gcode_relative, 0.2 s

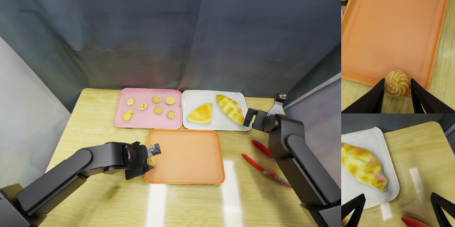R 487 -334 96, 55 -19 -81, -32 -95 0, 99. L 337 90 61, 12 -50 -86, -97 -24 0, 39. Base. Camera 215 25 615, 50 -2 -86, 0 -100 2

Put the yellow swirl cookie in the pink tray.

T1 G91 G1 X0.0 Y0.0 Z0.0 A0.0 B0.0 C0.0 S100.0
T2 G91 G1 X50.9 Y18.7 Z-0.1 A1.0 B-0.9 C10.0 S34.0
